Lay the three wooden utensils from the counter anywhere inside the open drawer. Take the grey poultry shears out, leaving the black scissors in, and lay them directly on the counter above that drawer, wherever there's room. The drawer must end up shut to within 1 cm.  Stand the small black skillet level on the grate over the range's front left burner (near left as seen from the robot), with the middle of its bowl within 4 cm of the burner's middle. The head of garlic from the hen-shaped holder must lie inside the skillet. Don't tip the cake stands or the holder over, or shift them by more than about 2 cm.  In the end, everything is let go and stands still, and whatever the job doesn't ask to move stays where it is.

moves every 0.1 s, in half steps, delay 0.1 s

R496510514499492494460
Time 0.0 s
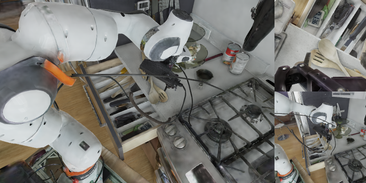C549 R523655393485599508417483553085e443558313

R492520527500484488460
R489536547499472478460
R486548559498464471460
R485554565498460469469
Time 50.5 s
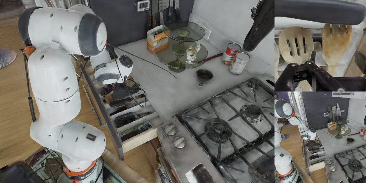C549 R460716434467592520417482448069e454565356

R521428479492536501466
R527452465488546500470
R530474458486552500480
R534490458484554498489
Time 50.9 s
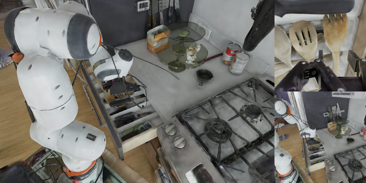C549 R463708434471592524409481463041e452562348

R536498461484554496500
R537500465484554496500
R539498467484554496500
R539496469486556496500
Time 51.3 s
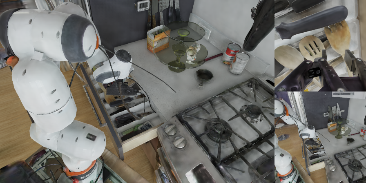C549 R468707430479594525402480490035e451560345

R541496469486556496500
R541496469486556496500
R541496469486556498500
R543496468486556498500
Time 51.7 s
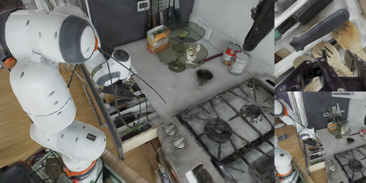C549 R474707427488596524404483522035e450560343

R545496468486556496500
R545496466486558496500
R545496466488558496500
R545498464488558496500
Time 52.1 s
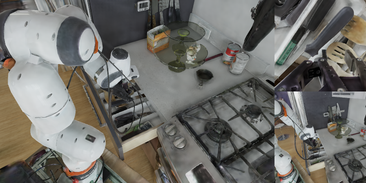C549 R480706424495598521412486546035e451560341

R548502462488556496500
R553508457486556496500
R555512451486556496500
R560520446486558496500
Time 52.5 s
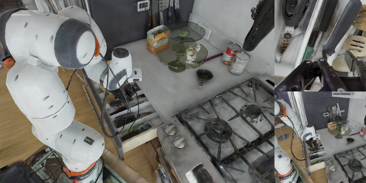C549 R488706420503599516431491572035e452559340

R565526441486558498500
R569532437484558498500
R572538435484556500500
R569554443484550500500
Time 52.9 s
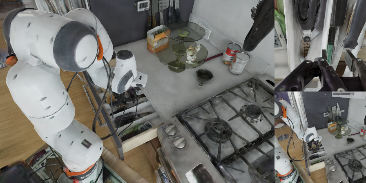C549 R498709413509599510454495589035e455560341

R561564454486542500500
R553568467486534500500
R543562480490524501500
R536560491494516501500
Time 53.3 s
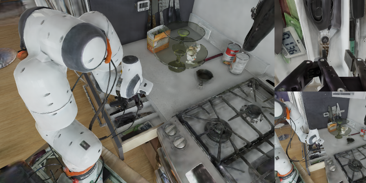C549 R504715406510599503471500596035e460562344

R529554498494510501500
R524550499496506501500
R520544499496504499500
R518542499
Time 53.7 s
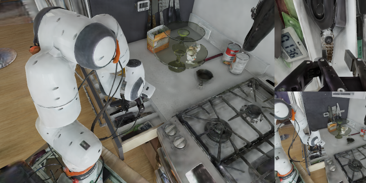C549 R506720407510600503473500596035e464564349

R517538496
R514538498
R514536500
R512532500
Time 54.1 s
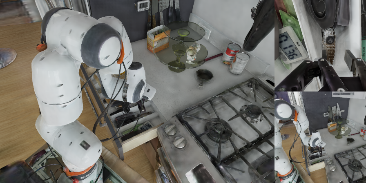C549 R508723406510599503474500597035e467566352

R510526499
R508522497
R508518497
R508516497
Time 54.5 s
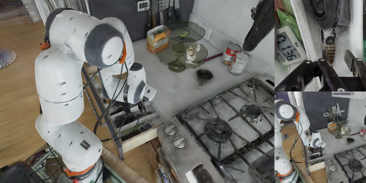C549 R508725407510599502474500597035e468567354

R507514497
R504512499
R502506498
hold
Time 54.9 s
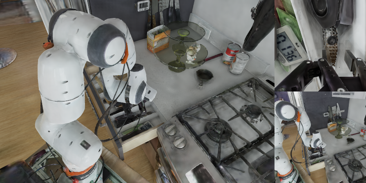C549 R509726406510599501475501597035e469568355

hold
hold
hold
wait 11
R498500498
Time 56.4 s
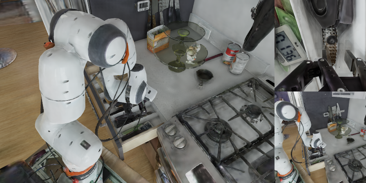C549 R509727407510599501475501597035e469568355

R497500495
R497500495
R499508496
R501516496500502500500
R502516498
R502518500
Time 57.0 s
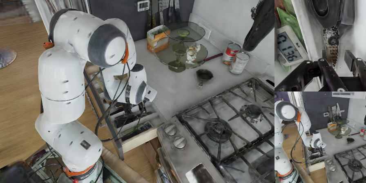C549 R509727406510599500475502597035e469568355

R502522502
R501526504
R501530504
R503532507
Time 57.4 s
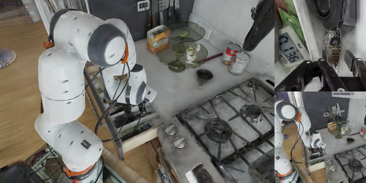C549 R509728405510599500475503597035e469568356

R505532509
R505532511
R507532511
R506528513
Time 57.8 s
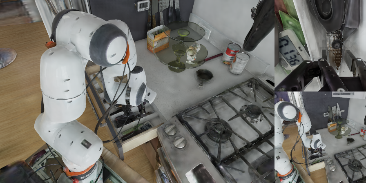C549 R508729404510599499475503597035e470569357

R508526513
R508522513
R510520514
R510520514
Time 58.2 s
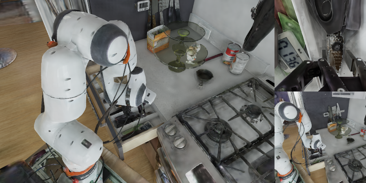C549 R508730404510600499475503597035e471570358

R510520514
R509518511
R507514509
R503508507
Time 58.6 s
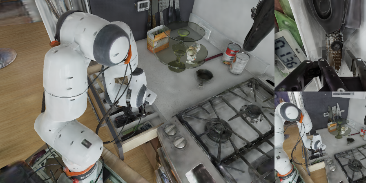C549 R509732405510599501476502597035e471571359

R501502504
hold
R498496498
R498496498
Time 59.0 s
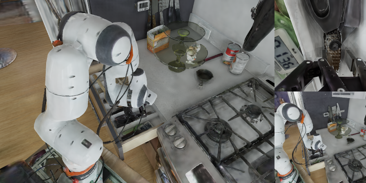C549 R509733406510599501476502597035e472572361

R498496498
R498496498
R498496498
R498496498
R498496498
R498496498
R498496498
R498496498
R498496498
R498496498
R498496498
R498496498
R499496496
R499498496
R499500496498500502465
R498500498498500502465
R500500498498500502468
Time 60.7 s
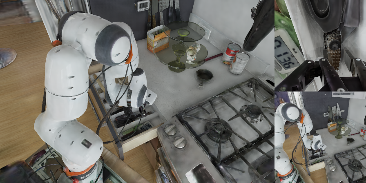C549 R509733406510599501476502597024e472572360

R500500500500500500476
R500500500500500500476
R500500500500500500476
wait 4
R498490498490500499490
R498480498482502496490
